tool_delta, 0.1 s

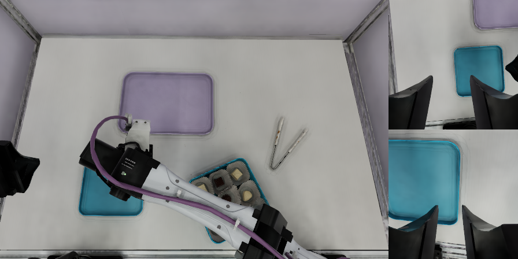R -150 666 96, -14 93 33, 99 14 1, 32. L -341 484 98, 7 66 75, 100 -1 -9, 50. Camera 760, 0 95 32, 100 0 0

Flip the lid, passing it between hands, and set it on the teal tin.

R481508521492493499499 L500500500500500500501
